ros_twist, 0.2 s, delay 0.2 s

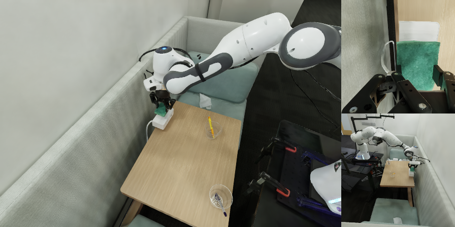R 740 -17 123, 0 1 -100, -99 -15 0, 51. Camera 393 496 787, 33 -58 -75, -84 -54 5

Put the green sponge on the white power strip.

twist: {linear: {x: 0.001, y: -0.002, z: -0.071}, angular: {x: 0.00, y: 0.00, z: 0.00}}
gripper: {position: 0.040}
